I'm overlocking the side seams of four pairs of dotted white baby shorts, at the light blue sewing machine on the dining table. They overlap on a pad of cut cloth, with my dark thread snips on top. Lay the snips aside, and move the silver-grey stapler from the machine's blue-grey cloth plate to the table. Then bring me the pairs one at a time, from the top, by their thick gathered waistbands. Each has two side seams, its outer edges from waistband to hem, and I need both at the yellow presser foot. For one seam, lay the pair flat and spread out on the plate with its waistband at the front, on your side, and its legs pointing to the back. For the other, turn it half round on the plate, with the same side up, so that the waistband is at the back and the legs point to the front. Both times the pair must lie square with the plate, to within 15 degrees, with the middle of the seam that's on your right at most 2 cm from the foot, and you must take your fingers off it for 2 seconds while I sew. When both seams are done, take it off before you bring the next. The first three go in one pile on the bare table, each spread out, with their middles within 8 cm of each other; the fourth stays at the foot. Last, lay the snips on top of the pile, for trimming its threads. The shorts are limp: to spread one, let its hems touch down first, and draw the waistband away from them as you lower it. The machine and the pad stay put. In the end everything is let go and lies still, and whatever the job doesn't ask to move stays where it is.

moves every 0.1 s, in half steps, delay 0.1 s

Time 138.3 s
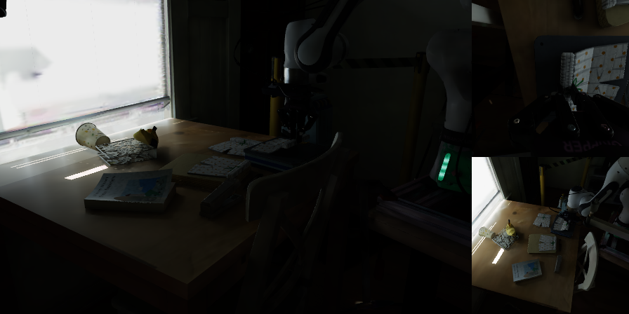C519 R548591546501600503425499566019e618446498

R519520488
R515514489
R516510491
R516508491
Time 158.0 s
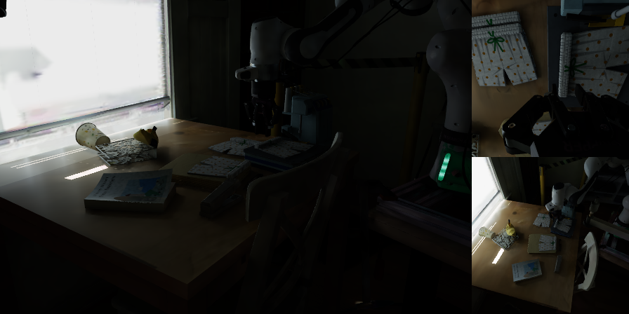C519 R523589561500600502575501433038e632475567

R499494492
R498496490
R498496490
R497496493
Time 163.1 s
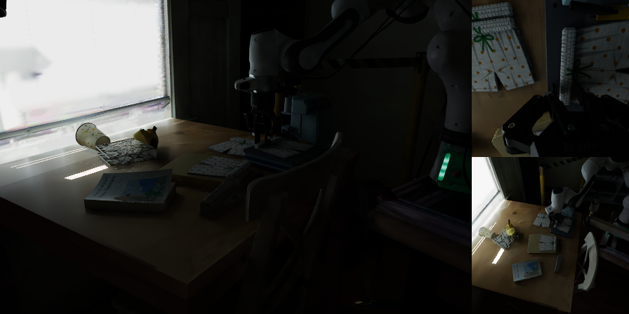C519 R523598560501600499574499433038e630480570

hold
hold
hold
R502500499500500500462
R502500499500500500462
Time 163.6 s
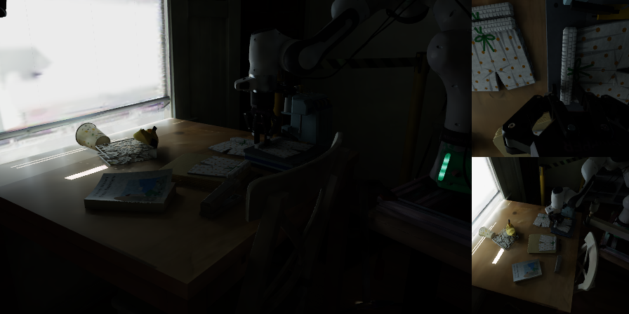C519 R522598560500600499574499433036e630480570

R502500499500500500466
R502500499500500500476
R502500499500500500482
R502500499500500500482
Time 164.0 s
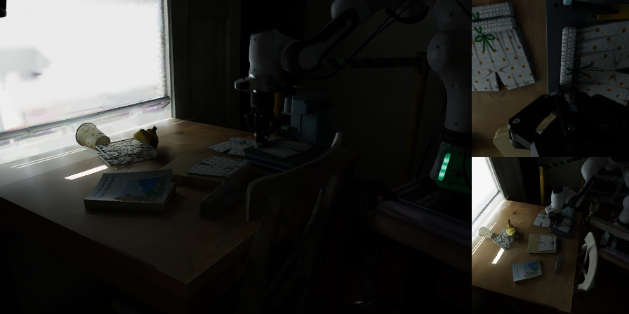C519 R522598560500600499574499433019e630480570

R502500499500500500482
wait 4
R500476489
R497452477500502500490
R497408462500512500490
R503372451501522497490
R514348451502532495490
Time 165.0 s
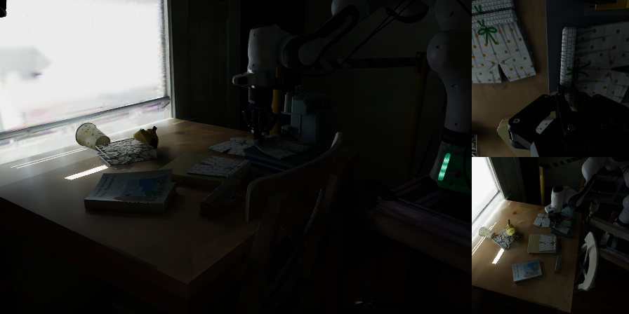C519 R519592557497600498572500431019e630479569

R522340454505538491490e536408442
R512354462507546491490e518418440
R498372468506550489490
R471410482504552490490
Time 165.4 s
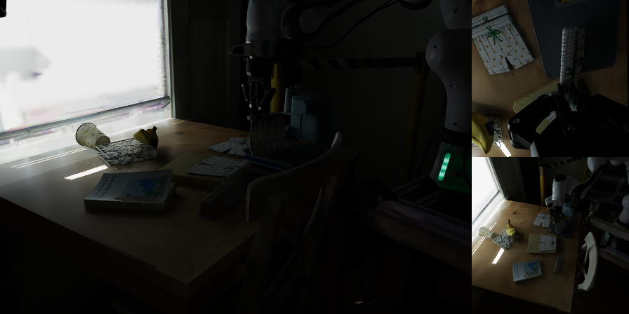C519 R517570549496600498557500418019e633470563

R448434494502554490490
R452460500502540490490
R441478505501538491490
R432488509501538491490
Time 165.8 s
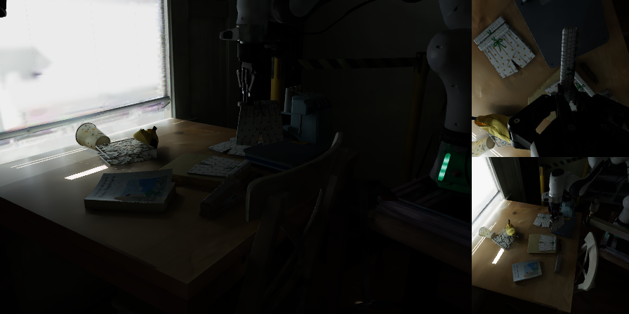C519 R509562548496600500536501407019e628466558

R437492511499536492490
R428492508497538493490e421546498
R420492505495540493490e416562502
R426496505495536493490
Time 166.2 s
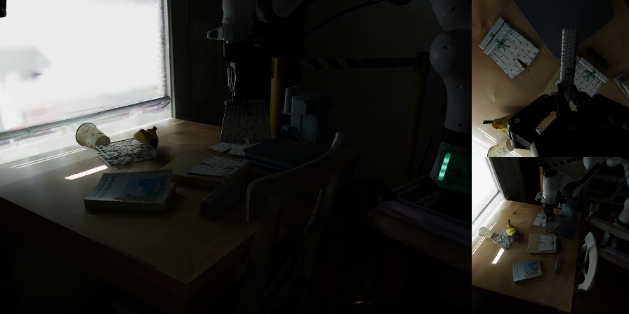C519 R499561550497600502518503402019e619469556

R418506510495538493490
R412512513494542492490
R427510511494536492490
R430522520488544503490e437704561
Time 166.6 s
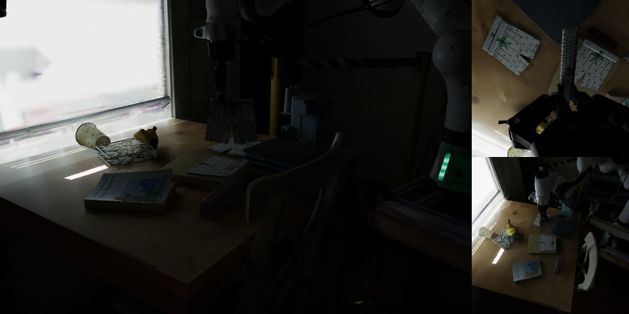C519 R489560551498600506501506400019e609479558

R450530521480538504490
R475536519478526500490
R496524506482514494490
R505502496491506493490
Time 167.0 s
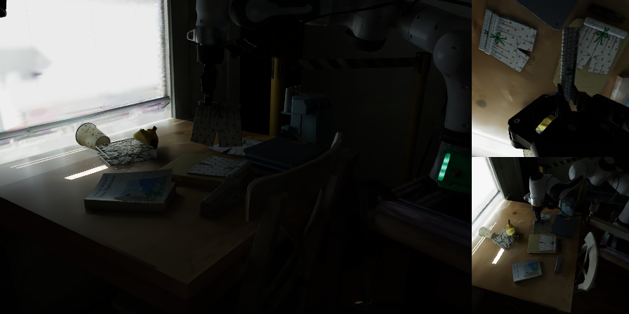C519 R480564555494600502486501401019e604499564

R508486492495502493490
R508482494500500494490
R507488495
R506498498
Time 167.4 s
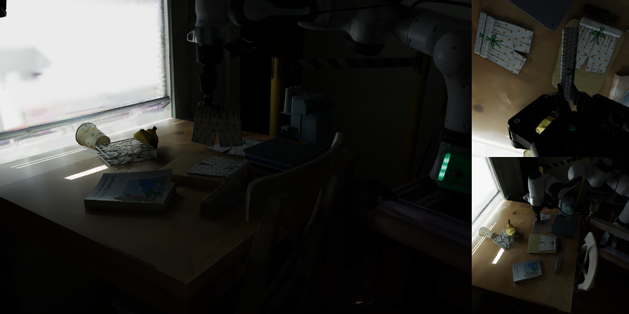C519 R481563554496600499484499401019e603501565

R504504500
R502506499
R499506498
R498504496
